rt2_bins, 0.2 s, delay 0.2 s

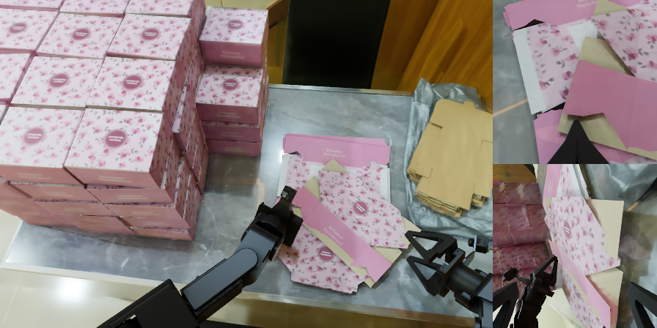R 361 -284 75, 60 68 -41, -26 -32 -91, 98. L 439 -16 25, 72 -31 -62, -40 -92 0, 0. Camera 132 -3 834, 46 12 -88, 14 -99 -6

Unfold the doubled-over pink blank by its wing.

0 132 133 122 128 129 128 2 128 129 128 128 128 128 255
